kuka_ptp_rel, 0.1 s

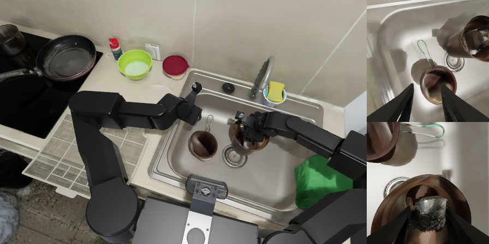R joints -95 46 107 -107 -74 17 50, 540 -130 52, 23 35 -91, 97 -16 19, 48. L joints 81 -38 -75 128 95 64 -62, 512 81 125, 35 -38 -85, -41 -89 22, 39. Torso joints 60. Base. Camera 98 28 860, 45 11 -88, 24 -97 0

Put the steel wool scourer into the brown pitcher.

R: PTP_REL {A1 0.52, A2 -0.13, A3 0.20, A4 0.18, A5 0.58, A6 -0.13, A7 -0.42}
R: GRIP(4.0)
L: GRIP(39.5)
